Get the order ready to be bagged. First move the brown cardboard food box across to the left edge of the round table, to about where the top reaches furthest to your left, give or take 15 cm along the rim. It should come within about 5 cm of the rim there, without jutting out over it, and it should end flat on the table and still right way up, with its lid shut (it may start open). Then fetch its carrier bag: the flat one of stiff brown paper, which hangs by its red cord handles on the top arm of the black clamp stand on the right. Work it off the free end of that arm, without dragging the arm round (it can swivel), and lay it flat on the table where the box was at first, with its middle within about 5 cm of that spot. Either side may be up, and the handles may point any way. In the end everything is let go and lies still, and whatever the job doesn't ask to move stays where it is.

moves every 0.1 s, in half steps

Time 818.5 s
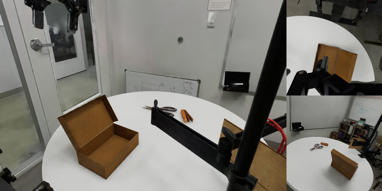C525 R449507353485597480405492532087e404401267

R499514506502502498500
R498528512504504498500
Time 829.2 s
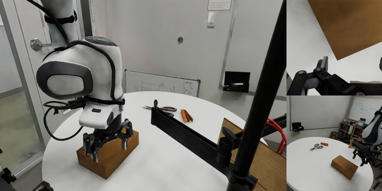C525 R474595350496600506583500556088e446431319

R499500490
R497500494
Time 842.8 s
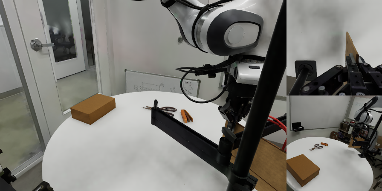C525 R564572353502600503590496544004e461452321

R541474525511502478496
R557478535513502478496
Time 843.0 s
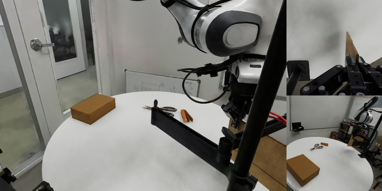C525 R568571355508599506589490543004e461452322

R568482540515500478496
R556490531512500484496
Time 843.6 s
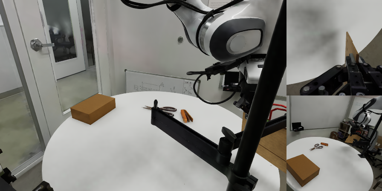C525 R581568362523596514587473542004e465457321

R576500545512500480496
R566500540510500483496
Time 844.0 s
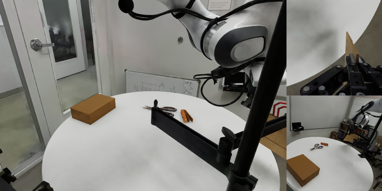C525 R590568367531593518584464540004e467464320

R561488539510500485496
R550490532508500487496
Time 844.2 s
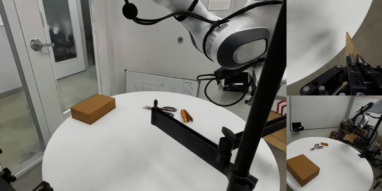C525 R594567369534592520583460540004e468467319

R551472534508500487496
R553454536508500485496
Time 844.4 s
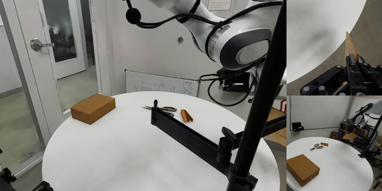C525 R598565370537590522581457540004e469470319

R540460531509500489496
R525472523505502493496
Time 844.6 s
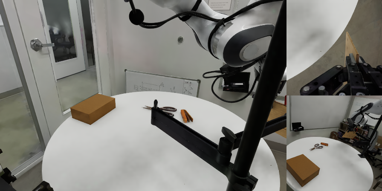C525 R601562372540589523579454539004e470471318

R512490515
R505500511
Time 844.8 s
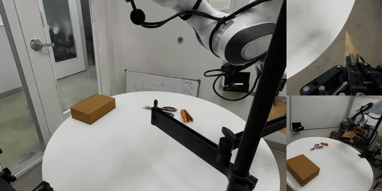C525 R602561372541588524579453539004e470471318

R503502510
R503500508
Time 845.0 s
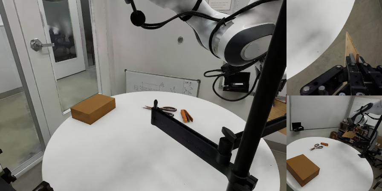C525 R602561373541588524579453539004e470472318

R503498506
hold
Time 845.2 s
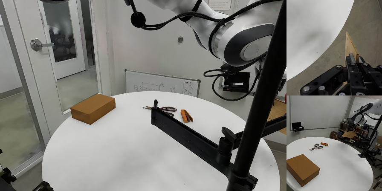C525 R602561373541588524579452538004e470473318

hold
hold
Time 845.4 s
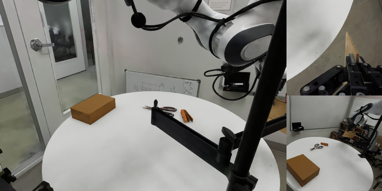C525 R602561373541588524579452538004e470473318

hold
R496502499
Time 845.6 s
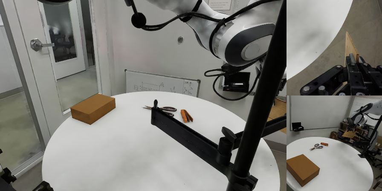C525 R602561373542588524579452538004e470473318

R496502501
R494502501
R494502501
R496500501
hold
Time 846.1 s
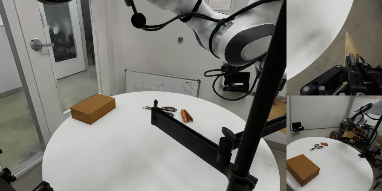C525 R602561373541588524579452538004e470473318

hold
hold
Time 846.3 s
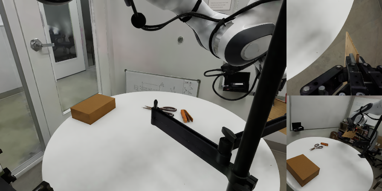C525 R602561373541588524579453538004e470473318

hold
R484500504496494501496
R469500508490490499496
R428502517474478501496
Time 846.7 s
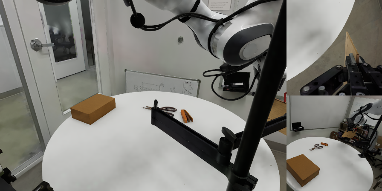C525 R601562375541588523579453540004e469472320

R390502524462466501496
R359498530450458502496
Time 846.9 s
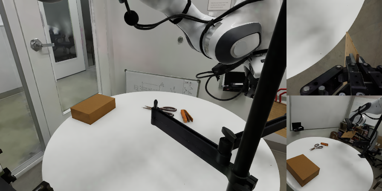C525 R595563378540590518575457550004e466470323

R338492529444452505496
R327490522442450505496
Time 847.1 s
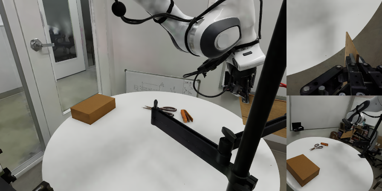C525 R585563383538592510568465564004e460465329

R324492514440450508496
R324494510440450508496
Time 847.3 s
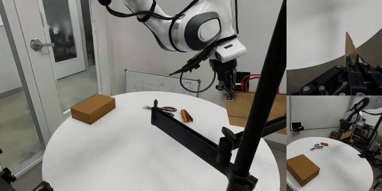C525 R573563386537593501560475576004e452460334

R326496508440450508496
R329498505440448506496
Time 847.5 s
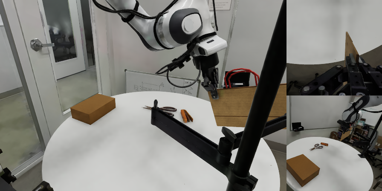C525 R561563389536593492551488585004e444457338

R331500505440448506496
R334504495440446508496
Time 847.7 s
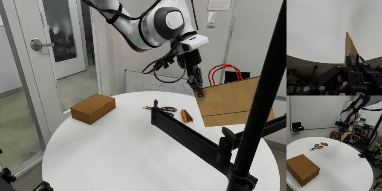C525 R549563391537591482541501591004e436455342

R335510487442446507496
R337516472442446507496
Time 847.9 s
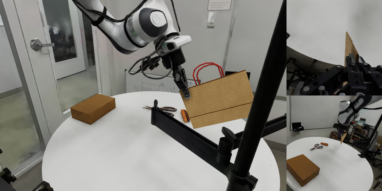C525 R538565392539588474529515594004e428453344

R338522460442446507496
R336528444440446508496
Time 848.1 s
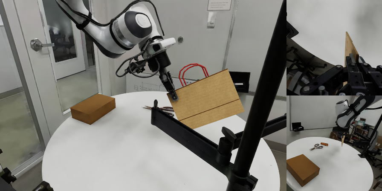C525 R527567391543584467518528594004e420452346

R334534434441446510496
R333540422441446510496
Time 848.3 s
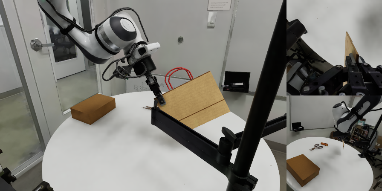C525 R515570387546579460507542591004e411452347

R334544414441446510496
R333546410441446510496
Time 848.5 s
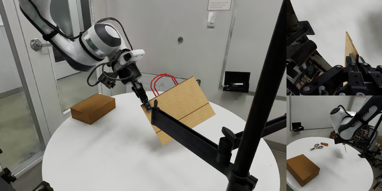C525 R503574382551573455496555584004e403451348

R335546408441446510496
R335548410439446510496
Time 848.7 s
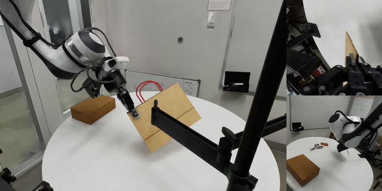C525 R492577376556567451486566574004e394452347

R336552412439446510496
R338556414439444510496
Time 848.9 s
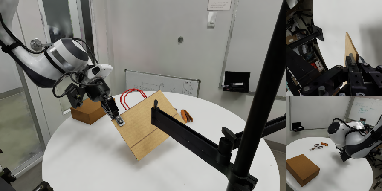C525 R479581370561561449477575562004e386452346

R342558415438444508496
R363560425444450507496
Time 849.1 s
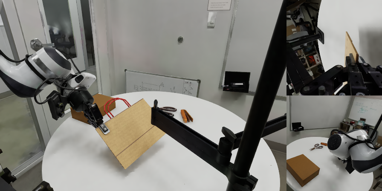C525 R467586365566554448470583548004e378454344

R385562434450456506496
R430562456465468507496
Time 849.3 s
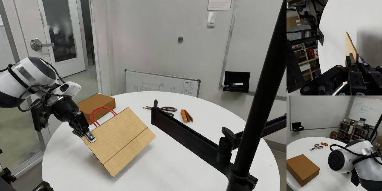C525 R458590360571549449466587536004e372457343

R467560476477480507496
R493548489485488506496
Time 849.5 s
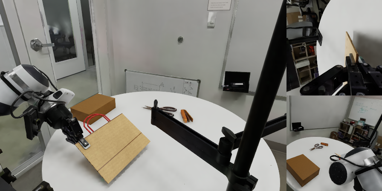C525 R455593358573546450465588530004e369460343

R502538500491492507496
R501528504493492507496
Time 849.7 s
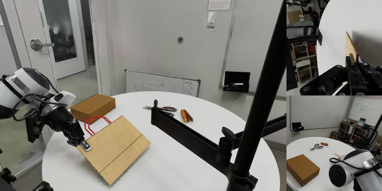C525 R456595357574545450465589529004e369462343

R494522503493494509496
R490522501493494509516
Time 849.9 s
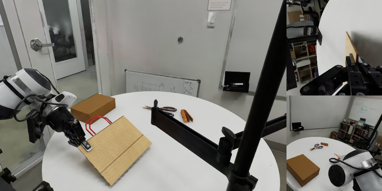C525 R457595358574545450465589529004e369463343

R488522502493494509516
R488528502493494509529
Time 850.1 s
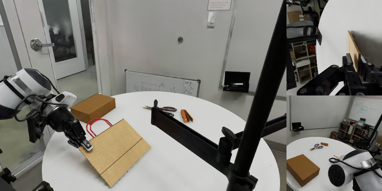C525 R457595358574545450465589529019e369463344

R486534502493494509519
R484544502493494509511
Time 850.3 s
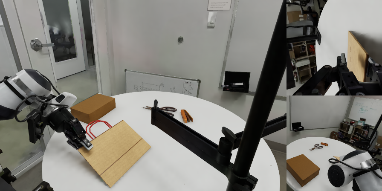C525 R456596358574546450465589529034e369463344

R480554503493494507500
R478554505495494507500
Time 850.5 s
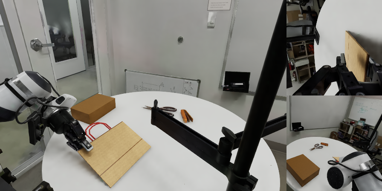C525 R456599359574546450464589529034e370465344

R475552507495494507500
R463542513495496507500
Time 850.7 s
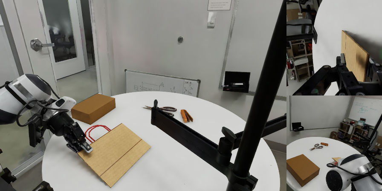C525 R455601360574546451464589528034e369467345

R452534520497498506500
R444516523497500506500
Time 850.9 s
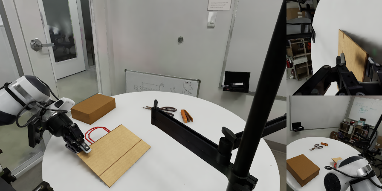C525 R453602361574546451463589527034e369468345

R441498526497500506500
R450466520499500510540
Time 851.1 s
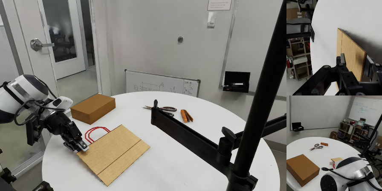C525 R450602364574546451463589528036e369468344

R456436516502500514540
R471414510509498527540
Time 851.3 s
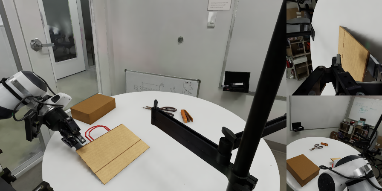C525 R449599367574547452463588530052e369465344

R486398504515498538539
R494408497515496542530
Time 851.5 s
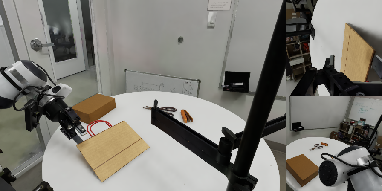C525 R449592369571553453459585534072e371457342

R495424489515496542520
R486456482510494535510
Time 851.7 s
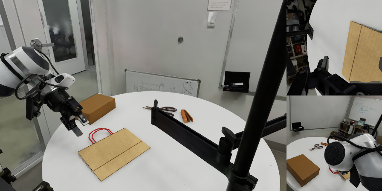C525 R451585369566560455453580538087e374448340

R480482482505492526500
R478498485502490518500
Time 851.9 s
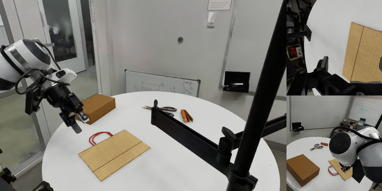C525 R451583368563564456450577540087e376443338

R476508489500488512500
R479510493499488510500
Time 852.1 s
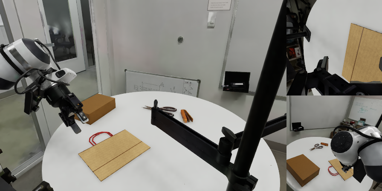C525 R451583368563564456449577540087e377442338

R479510495499488510500
R481506494499492508500
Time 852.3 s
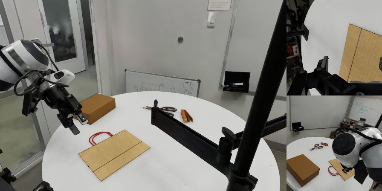C525 R449584367563565458447576538087e377442338

R488500498499496508500
R494496499
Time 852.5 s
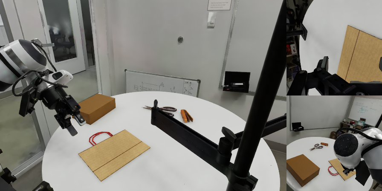C525 R448584367563566458445575537087e377441337

hold
hold
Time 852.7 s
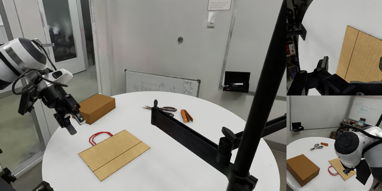C525 R448584367562567459444574537087e378440337

hold
R502504500
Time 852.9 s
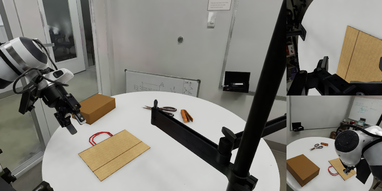C525 R448584367561567458444574537087e379439337

R500504500
hold
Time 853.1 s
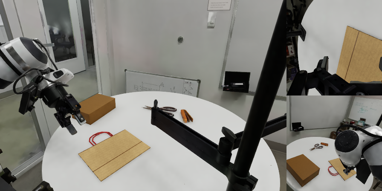C525 R448584367561567458444574537087e379439337

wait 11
R501500504
R501500504
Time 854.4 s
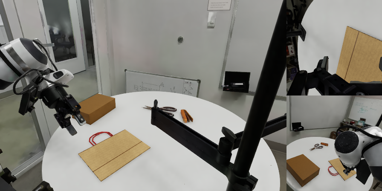C525 R448584367561567458444574537087e379440337

hold
hold
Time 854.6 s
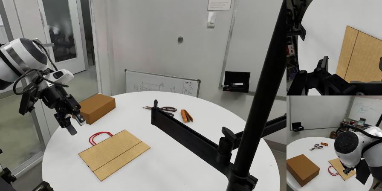C525 R448584367561567458444574537087e378440337

hold
hold
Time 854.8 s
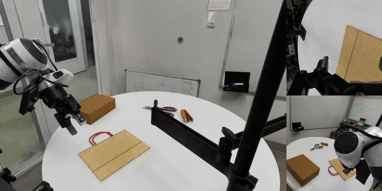C525 R448584367561567458444574537087e378440337

hold
hold
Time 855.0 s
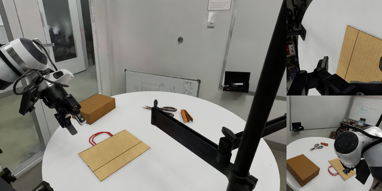C525 R448584367562567458444574537087e378440337

hold
hold
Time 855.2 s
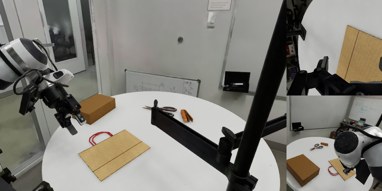C525 R448584367562567458444574537087e378440337

hold
hold
